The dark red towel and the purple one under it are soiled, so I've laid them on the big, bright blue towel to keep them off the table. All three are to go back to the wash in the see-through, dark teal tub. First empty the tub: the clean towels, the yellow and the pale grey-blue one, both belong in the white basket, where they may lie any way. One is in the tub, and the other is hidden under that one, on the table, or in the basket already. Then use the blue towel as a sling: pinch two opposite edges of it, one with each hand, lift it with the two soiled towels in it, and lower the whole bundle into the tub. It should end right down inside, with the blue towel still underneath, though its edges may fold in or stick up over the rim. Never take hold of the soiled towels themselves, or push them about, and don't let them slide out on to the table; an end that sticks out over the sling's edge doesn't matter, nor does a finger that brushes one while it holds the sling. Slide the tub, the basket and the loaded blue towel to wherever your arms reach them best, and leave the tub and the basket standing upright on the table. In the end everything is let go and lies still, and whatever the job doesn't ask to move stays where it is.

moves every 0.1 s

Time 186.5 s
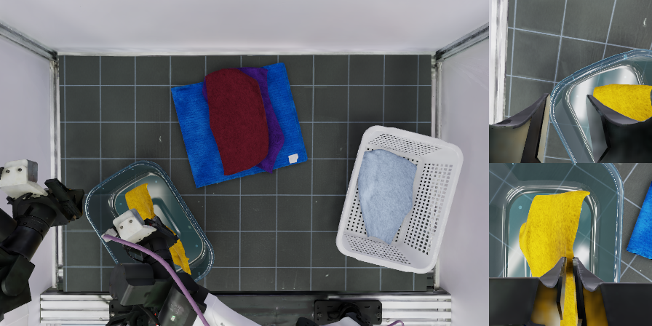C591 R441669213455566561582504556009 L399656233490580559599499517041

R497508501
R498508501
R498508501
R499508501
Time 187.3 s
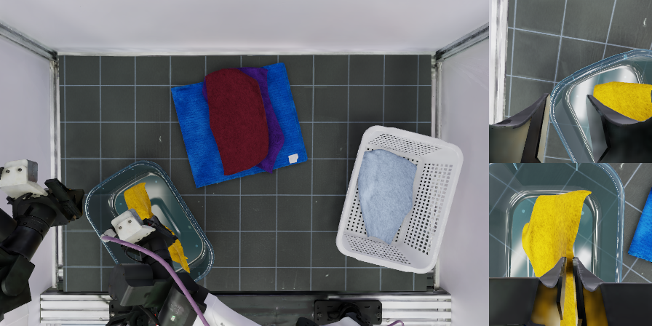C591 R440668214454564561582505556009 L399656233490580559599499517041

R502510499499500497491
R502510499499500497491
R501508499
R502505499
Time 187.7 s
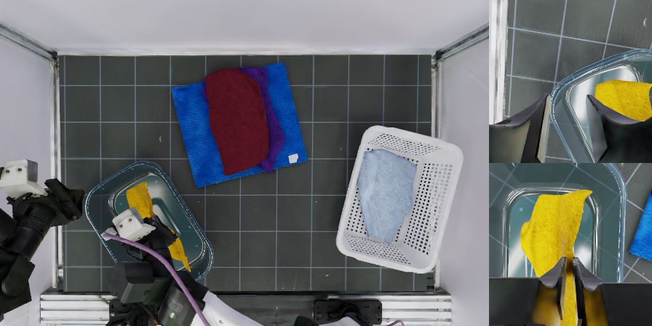C591 R440670214455565561582504556009 L399656233490580559599499517041

R502502499
R502499499
R502498499
R502498499
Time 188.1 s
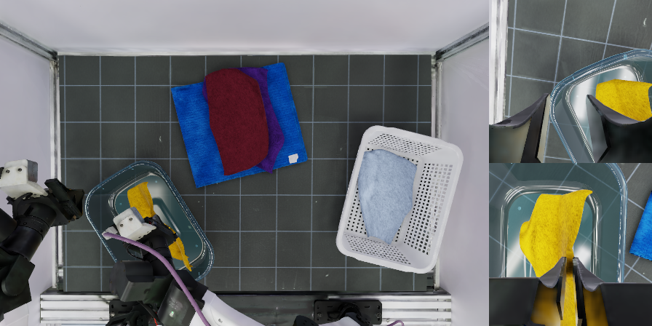C591 R440671214455566561582504556009 L399656233490580559599499517041

R501498499
R501498500
R500497500
R499497500
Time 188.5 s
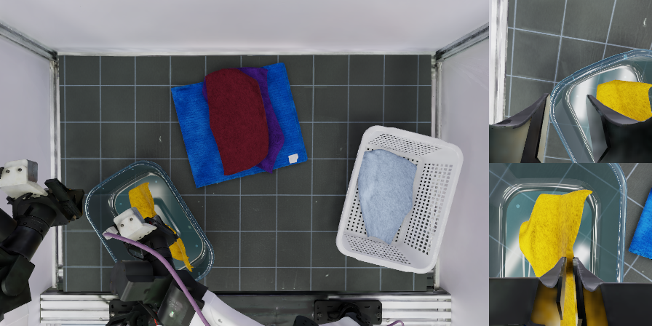C591 R441671214456566560583503556009 L399656233490580559599499517041

R499497500
R502486501502500502491
R504475501504500503491
R508454502507500506491
R513434503511500509491
R517414503514500511491
R511422504512500512491
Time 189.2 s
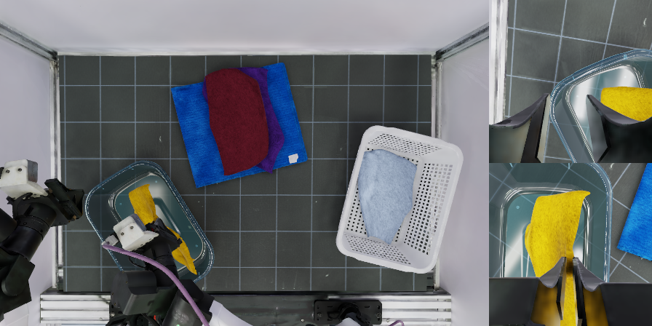C591 R444661213455562564582502557009 L399656233490580559599499517041

R509419506513500513491
R518429507513501511491
R528431508513502509491
R539439510512505508491
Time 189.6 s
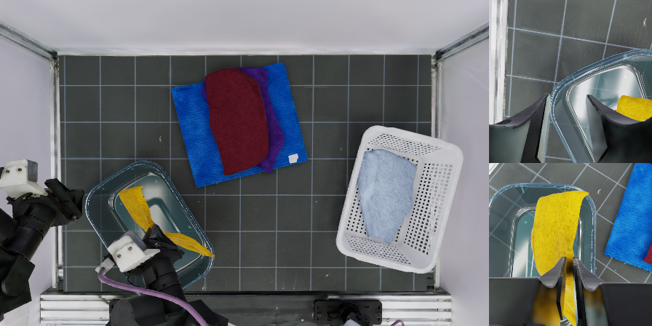C591 R449645213451553569582501557009 L399656233490580559599499517041

R545445513511507509491
R549457516510508508491
R538471518507507506491
R538476520507508505491
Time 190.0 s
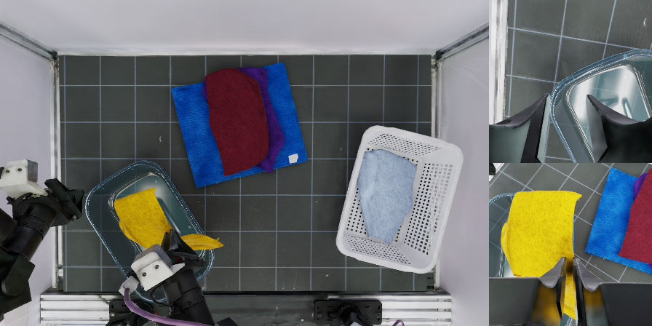C591 R461636214453547574585501553009 L399656233490580559599499517041

R539479518506508505491
R547483516506509503491
R540480514505507504491
R541478514506508504491
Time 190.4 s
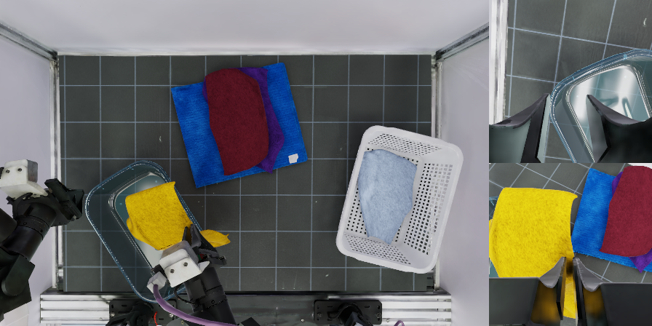C591 R471634217458546579588499547009 L399656233490580559599499517041

R542481514506508504491
R549485514505509503491
R541484514505508503491
R542481514506508504491
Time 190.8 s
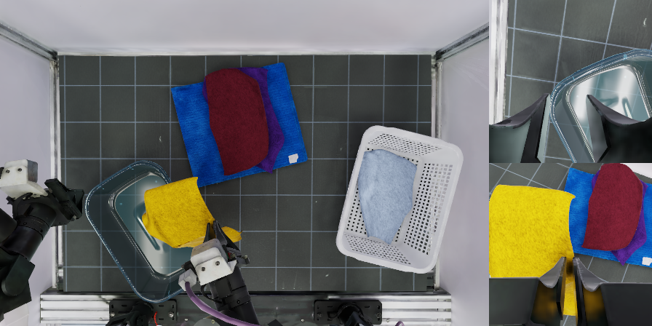C591 R483632220464544582591498541009 L399656233490580559599499517041

R543483513506508504491
R550488512505508503491
R541487512505507503491
R540485511505508503491
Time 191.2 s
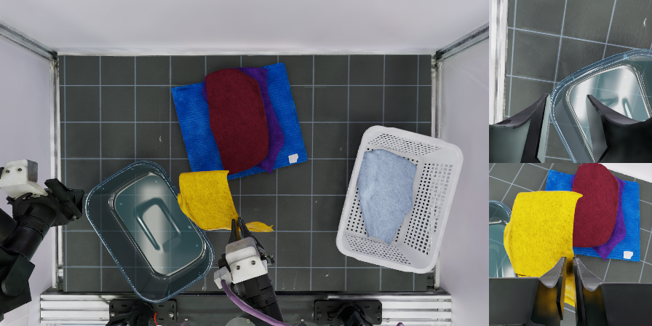C591 R495631222470543585594498535009 L399656233490580559599499517041

R541487510505508503491
R548491510505509503491
R540491508505507503491
R540489508505507504491
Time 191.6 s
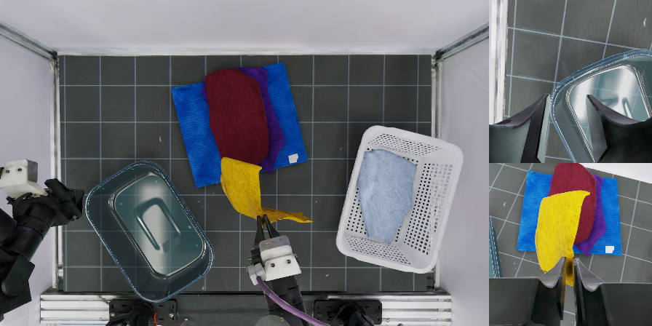C591 R507630223476542588596497527009 L399656233490580559599499517041

R539489507505507504491
R547493507504508503491
R539493507504507503491
R538494505504506503491
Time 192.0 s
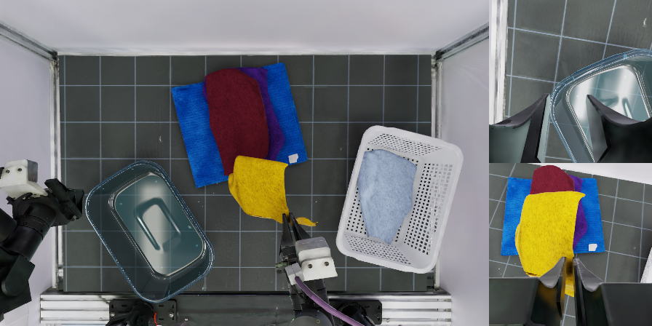C591 R520628225484540590598497519009 L399656233490580559599499517041

R538497504503505502491
R545500504502507502491
R535498503502505502491
R533498502502504503491
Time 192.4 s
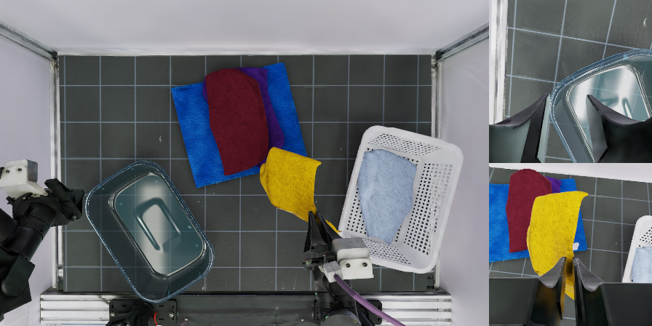C591 R532628226491539592599497510009 L399656233490580559599499517041

R534501501502504502491
R544505502501505501491
R536502502501504501491
R535500502502504501491
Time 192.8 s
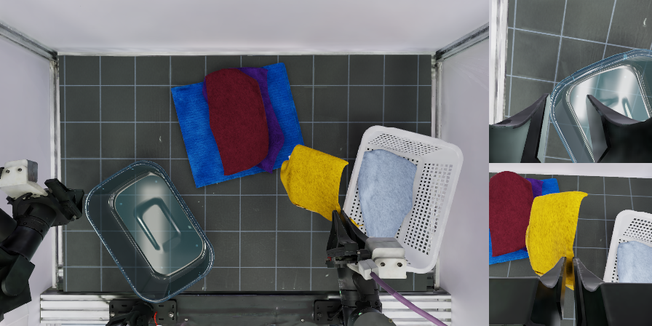C591 R544628226498538592600498503009 L399656233490580559599499517041

R534501501501503501491
R542505501501505501491
R534504501501504501491
R533506501500503501491
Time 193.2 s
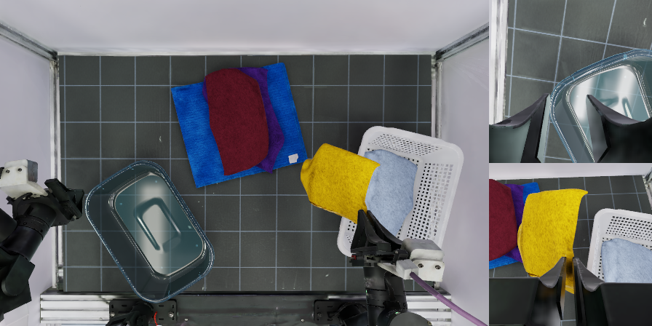C591 R556627226505538593600499495009 L399656233490580559599499517041

R533506502500502500491
R542509502500504500491
R533508501500503500491
R530505501501502501491
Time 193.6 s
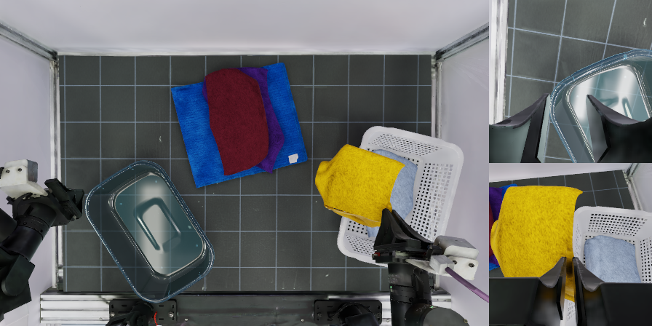C591 R569629227513539591599498487009 L399656233490580559599499517041

R531504502501502501491
R540506503501504501491
R532505502502503500491
R528509503502501500491
